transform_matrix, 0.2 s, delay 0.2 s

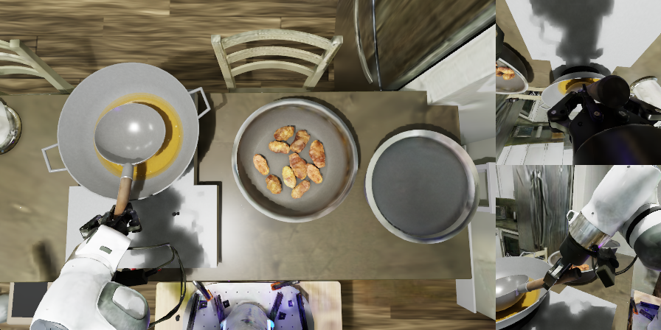R 420 309 257, 52 8 -85, -12 99 2, 31. Camera 454 -13 1011, 10 1 -99, -1 -100 -1
matrix: -0.847 -0.118 0.518 0.420 -0.089 0.993 0.080 0.309 -0.523 0.021 -0.852 0.257; gripper: 0.031

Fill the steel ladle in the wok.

matrix: -0.841 -0.126 0.526 0.423 -0.106 0.992 0.070 0.306 -0.530 0.003 -0.848 0.250; gripper: 0.000
